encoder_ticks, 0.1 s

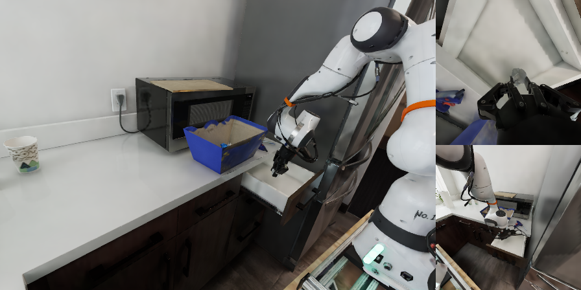R joints -26 33 14 -134 54 181 -126, 495 -152 -41, 26 5 -96, -80 57 -19, 35. Camera -27 661 496, 70 -57 -43, -58 -80 13
1751,2420,2207,520,2666,4109,609,35

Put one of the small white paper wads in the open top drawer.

1684,2575,2276,619,2668,4181,567,0
